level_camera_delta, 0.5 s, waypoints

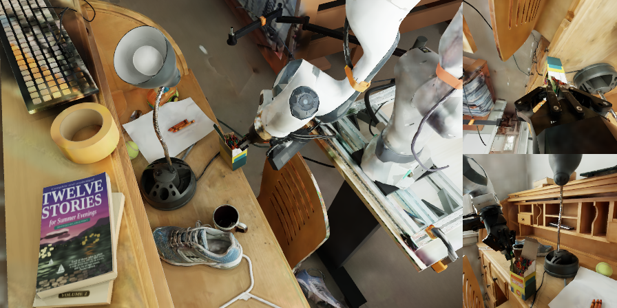R 44 817 602, -31 88 37, -72 4 -69, 6. Camera 954, 0 83 56, 100 0 0

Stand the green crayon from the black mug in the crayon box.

R498521502499501500494
